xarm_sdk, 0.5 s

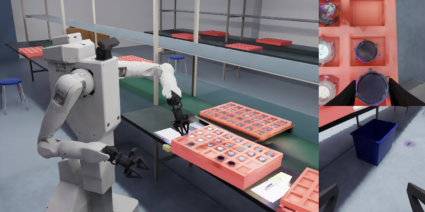R 453 -242 48, 95 1 -33, 1 -100 0, 89. L 558 119 141, 43 -23 -88, -46 -89 1, 42. Base. Camera 1086 -1549 952, -36 87 -34, 92 38 0
right.set_servo_cartesian([453.4, -242.1, 48.5, -179.7, -71.0, 0.1])
right.set_gripper_position(842)
left.set_servo_cartesian([558.4, 119.0, 141.2, 179.6, -29.0, -27.1])
left.set_gripper_position(398)
base.move(0.0, 0.0, 0.0)

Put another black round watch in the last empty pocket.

right.set_servo_cartesian([453.4, -242.1, 48.6, -179.7, -71.0, 0.1])
left.set_servo_cartesian([539.3, 132.0, 129.2, 179.7, -28.6, -26.8])
left.set_gripper_position(325)
